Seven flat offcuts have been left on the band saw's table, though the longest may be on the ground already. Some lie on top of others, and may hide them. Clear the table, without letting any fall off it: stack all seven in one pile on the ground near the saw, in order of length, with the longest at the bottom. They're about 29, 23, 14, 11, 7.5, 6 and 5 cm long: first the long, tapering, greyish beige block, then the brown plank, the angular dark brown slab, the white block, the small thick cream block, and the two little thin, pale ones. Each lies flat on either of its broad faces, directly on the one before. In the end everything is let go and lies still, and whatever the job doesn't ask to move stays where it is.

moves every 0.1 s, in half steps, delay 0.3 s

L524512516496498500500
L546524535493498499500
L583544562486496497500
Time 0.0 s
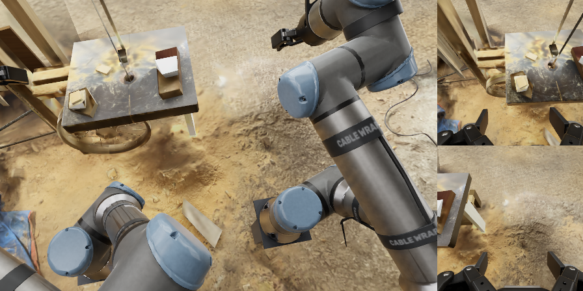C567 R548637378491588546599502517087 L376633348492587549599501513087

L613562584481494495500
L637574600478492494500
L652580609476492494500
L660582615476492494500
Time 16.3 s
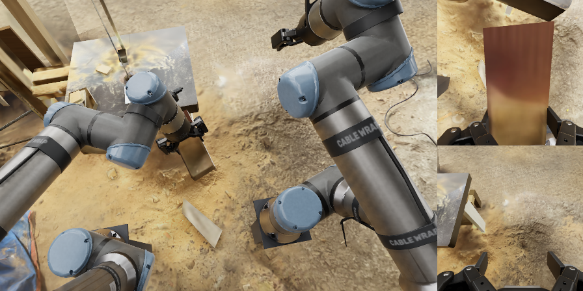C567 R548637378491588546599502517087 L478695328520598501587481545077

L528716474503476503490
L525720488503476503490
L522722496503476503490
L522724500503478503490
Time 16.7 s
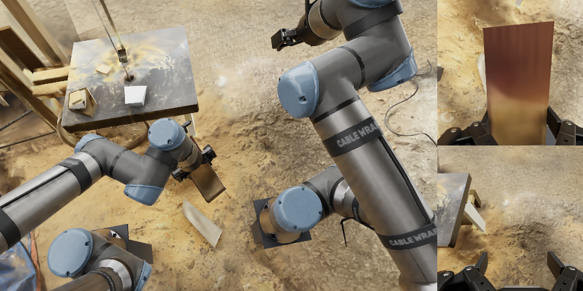C567 R548637378491588546599502517087 L484717317518598505582482554077

L522726500503478503490
L520726503503478503490
L520726503503478503490
L520726503503478503490
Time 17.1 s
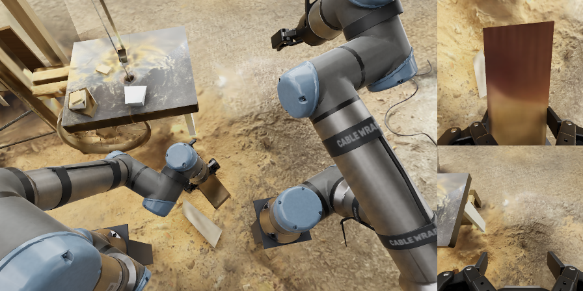C567 R548637378491588546599502517087 L487744317516598508576483562077

L522726506505478502490
L521728504505478502490
L521728504505476502490
L521730504503476503490
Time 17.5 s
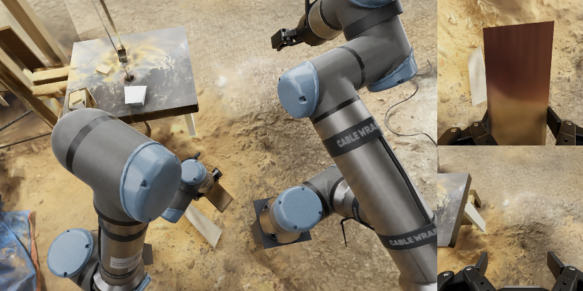C567 R548637378491588546599502517087 L490771317514599510571483569077

L521728504503476503490
L519708505503480503490
L517686504503482503490
L512632504503488503490
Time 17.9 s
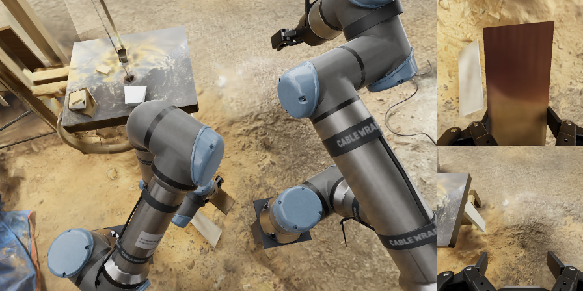C567 R548637378491588546599502517087 L492799318512599512564483575077

L508584503503492501490
L505546502
L503522503
L503508503
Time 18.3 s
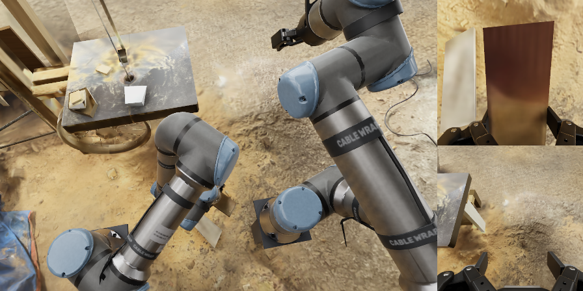C567 R548637378491588546599502517087 L494821318509599514558483580077

L501504504
hold
hold
hold
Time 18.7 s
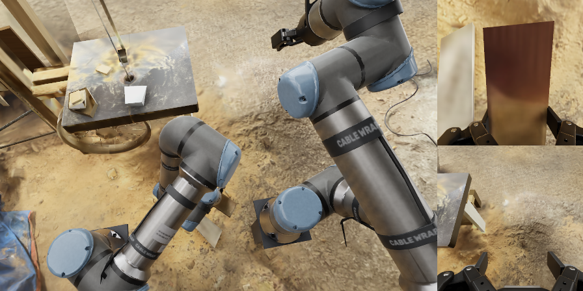C567 R548637378491588546599502517087 L495826318509599515557483580077

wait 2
L487510477
L472522457501500502490
L455538432500500504490
L443548411500500506490
L435556401500500506490
L430560395501500508490
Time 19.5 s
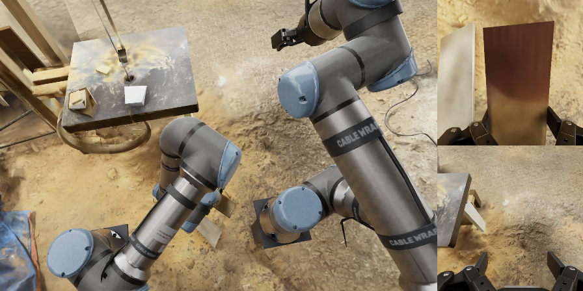C567 R548637378491588546599502517087 L494827317509598515557482580077

L430564395500500506490
L431566396500500506490
L442568415
L452568435
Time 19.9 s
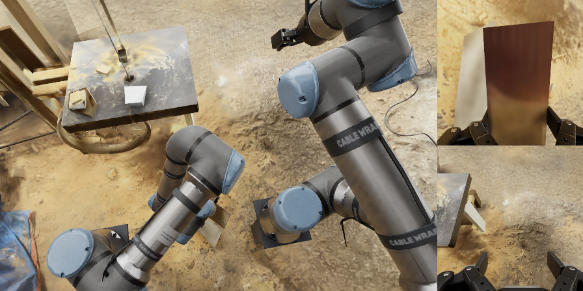C567 R548637378491588546599502517087 L487833306506599516558483580077

L468566459
L480564478
L488556487
L493546494
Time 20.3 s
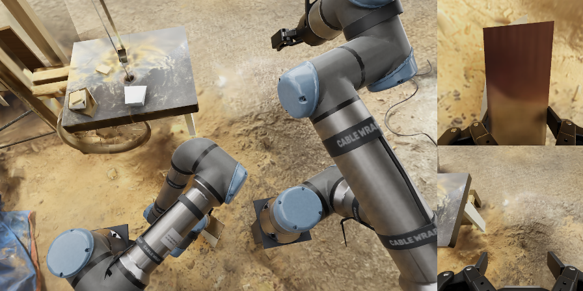C567 R548637378491588546599502517087 L479841295504599516558485580077

L494532496
L497522497
L497512499501500502514
L497508499501500502510
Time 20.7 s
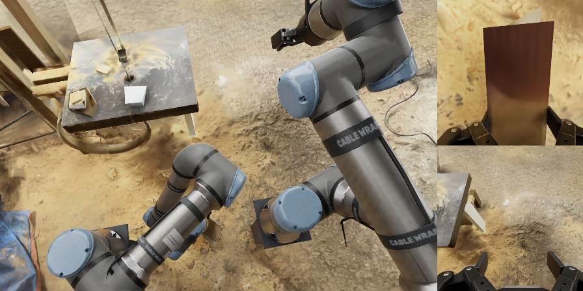C567 R548637378491588546599502517087 L478848293504599516558485580077

L498504501501500502510
L499504498498500501510
L499502498498500501510
hold
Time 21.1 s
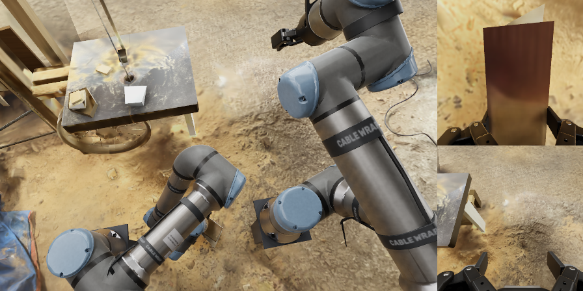C567 R548637378491588546599502517087 L477850294504599516558484580077

hold
hold
hold
hold
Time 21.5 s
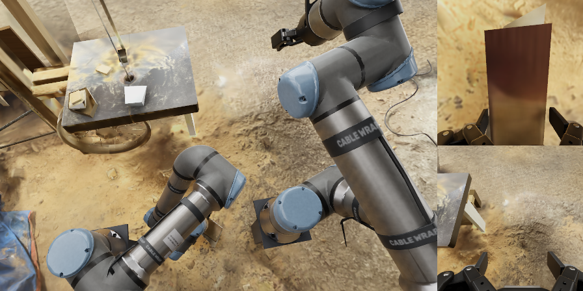C567 R548637378491588546599502517087 L477850293503599516558485580087

hold
L500468496
L498436490
L496400489
L496374489
L493346505500504500471
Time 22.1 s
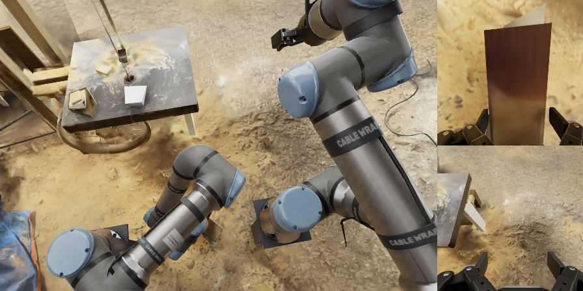C567 R548637378491588546599502517087 L477849293504599515558485580087

L493328520500506500471
L492312544498508501471
L490302562498510501490
L489296574496512501477
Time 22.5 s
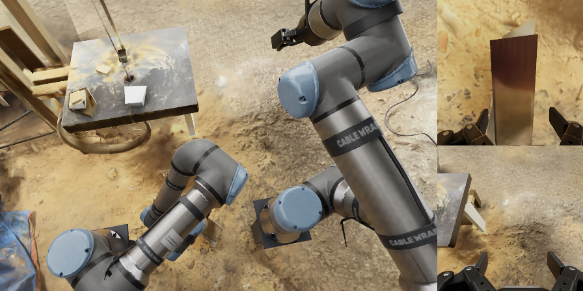C567 R548637378491588546599502517087 L477835293504599515558485580087

L487292581496512501492
L487290585496512500500
L487288585496512500500
L487288585496512500500
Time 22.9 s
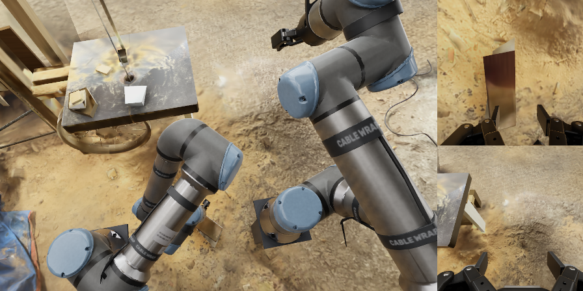C567 R548637378491588546599502517087 L477812300504599515561486578058

L487288585496512500500
L487288585496512501500
L487288585496512501500
L489288584496514501500
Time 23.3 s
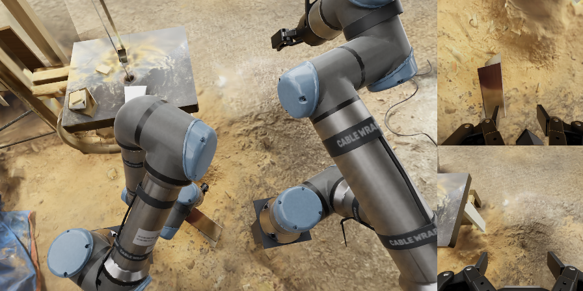C567 R548637378491588546599502517087 L476786311505599513565487575057

L489288586496514500500
L489286586496514500500
L489286586496512500500
L487284587496512500500
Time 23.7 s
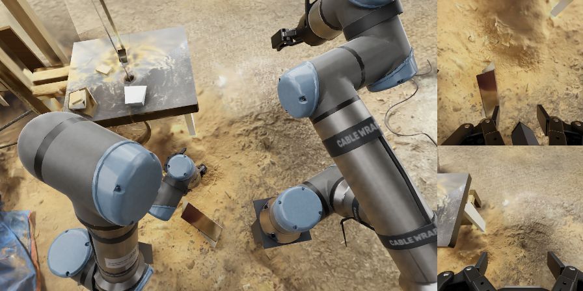C567 R548637378491588546599502517087 L474761322505599511569489571057

L488284589496512501500
L480286590496512501500
L469288590496514501500
L446296591496514500500
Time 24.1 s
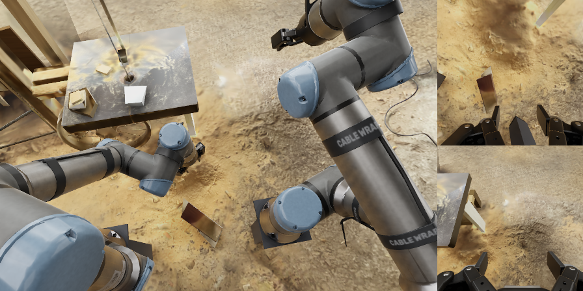C567 R548637378491588546599502517087 L473735333506599508573490568057

L425304593496514500500
L394324590496514500500
L368342590496516500500
L341368583496516500500
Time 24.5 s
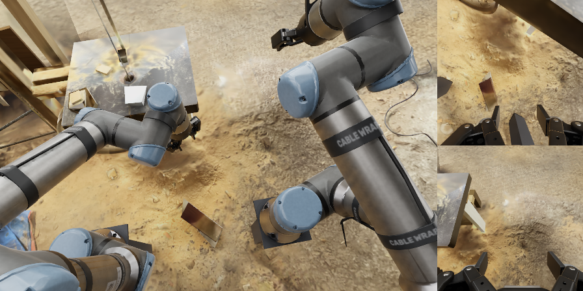C567 R548637378491588546599502517087 L470710344506600506577492564057

L320390578496514500500
L305414572496514500500
L294430567496514501500
L286442564496512501500
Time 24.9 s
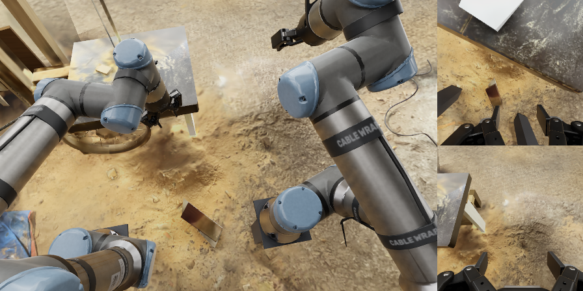C567 R548637378491588546599502517087 L455691355506600504581493559057

L284450563496512501500
L281454562496512501500
L281456560496512500500
L281456560496514500500
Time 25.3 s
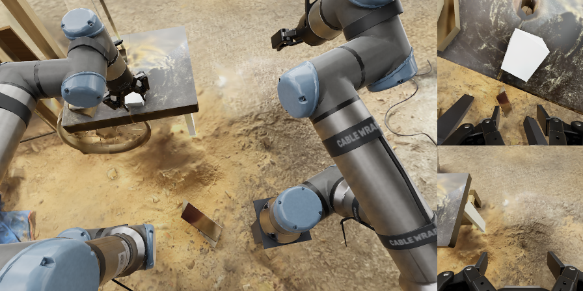C567 R548637378491588546599502517087 L431681364506600502584494554057

L281456560496514500500
L300462554496512500500
L319466549496510501500
L372476534498506501500
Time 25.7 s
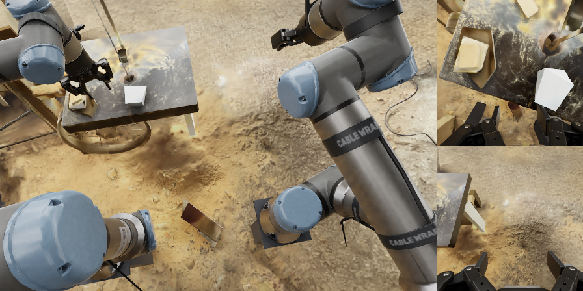C567 R548637378491588546599502517087 L405676371506600500587495550057

L416486521
L453492512
L476498505
L488500503
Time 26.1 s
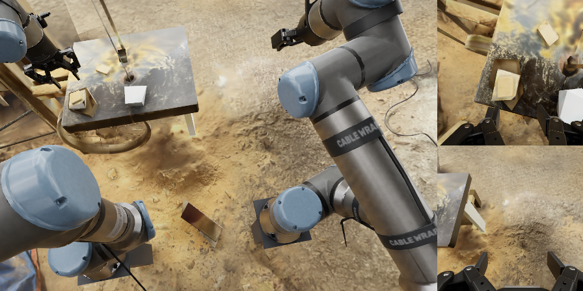C567 R548637378491588546599502517087 L383671377506600499589495546057

L494500502
hold
hold
hold
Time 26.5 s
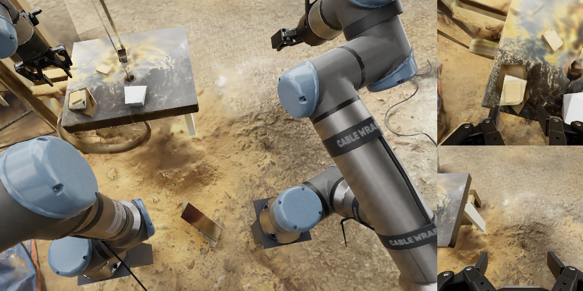C567 R548637378491588546599502517087 L379670378506600499589495546057

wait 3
L502526499
L504552499498500501500
L504578499
L503598497497498503500
L503596497
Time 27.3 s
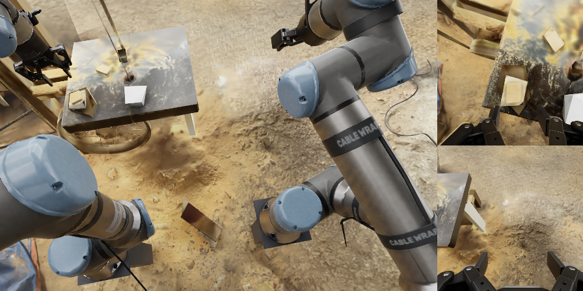C567 R548637378491588546599502517087 L379671378506600499589495546057

L503592497
L503578497
L503566497
L502546499
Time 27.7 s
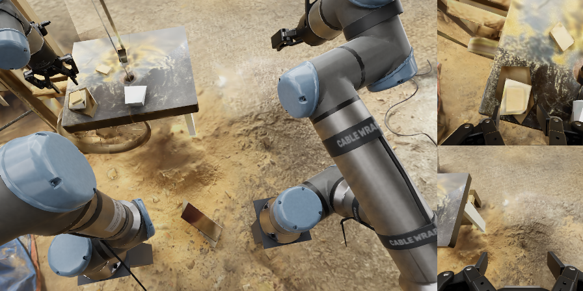C567 R548637378491588546599502517087 L379681378505600498589497546057

L502530499
L502518499
L500510500
L499506498
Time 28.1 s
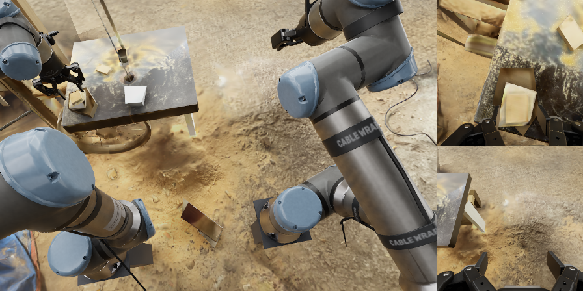C567 R548637378491588546599502517087 L379689378504600497588497547057

hold
hold
hold
hold
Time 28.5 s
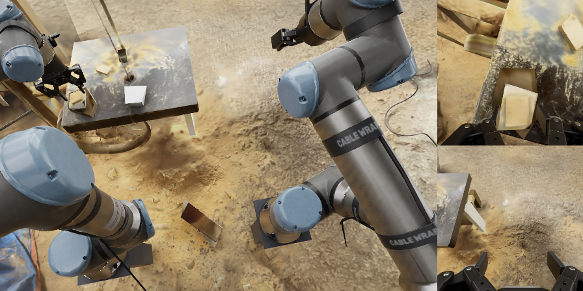C567 R548637378491588546599502517087 L380691378504600497588497547057

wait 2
L500498500500500500460
L501498502500500500460
L501498502500500500460
hold
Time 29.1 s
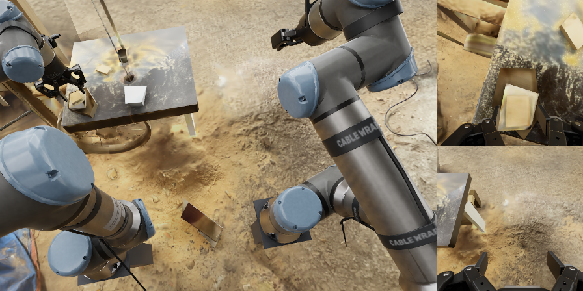C567 R548637378491588546599502517087 L379691378504600497588497547057

L501496502502500499460
L501498502500500500464
L498468505500500500466
L494438511500500500466
